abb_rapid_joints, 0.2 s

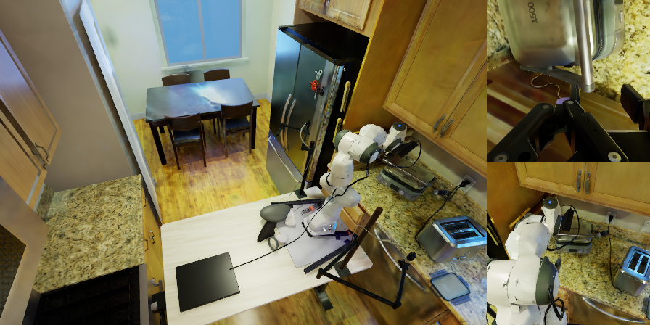R joints 17 -16 0 -139 4 150 -87, 537 166 305, 43 17 -89, -88 -14 -45, 43. Camera -834 -745 1411, 23 70 -67, 95 -31 0
MoveAbsJ [17.0,-16.1,-0.1,-138.6,3.6,150.4,-87.0], vmax, fine, tool0;
g_MoveTo 43.0;

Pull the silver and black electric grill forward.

MoveAbsJ [19.0,-15.2,-0.8,-142.0,2.2,154.3,-93.2], vmax, fine, tool0;
g_MoveTo 43.6;
